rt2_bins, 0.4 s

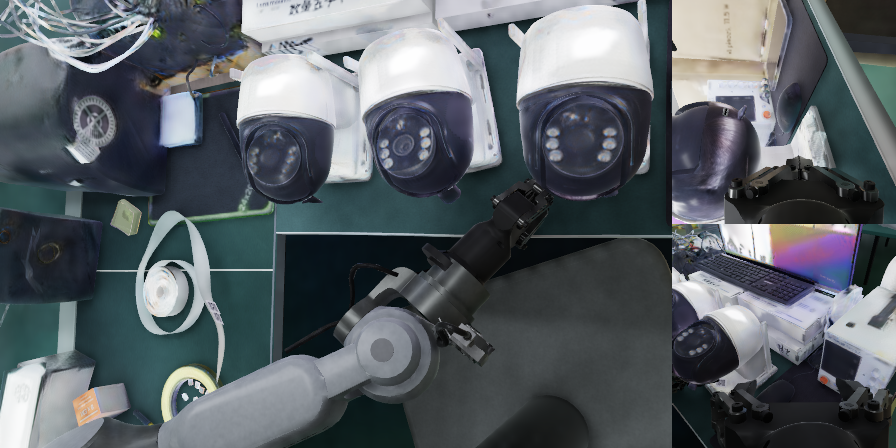R 292 -448 190, 74 31 -60, 38 -92 -1, 89. L 345 -251 32, 48 -82 -33, -16 28 -94, 0. Camera 209 -290 693, 22 44 -87, -27 -83 -49

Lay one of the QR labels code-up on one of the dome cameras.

0 128 128 128 128 128 128 0 131 124 126 128 128 128 255
